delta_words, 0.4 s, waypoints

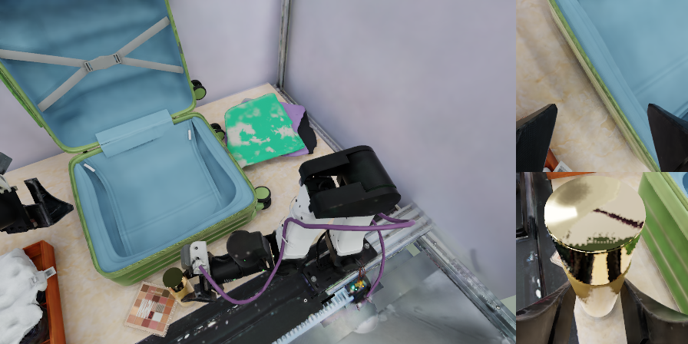R -167 667 170, -95 21 -24, -25 0 97, 43. L -475 557 315, 15 56 81, 97 -24 -1, 86. Camera 753, 0 80 60, 100 0 0

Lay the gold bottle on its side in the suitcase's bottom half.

R left 8 up 142 away 4 tipaway 1 ccw 6 tipright 6 close 43 L right 0
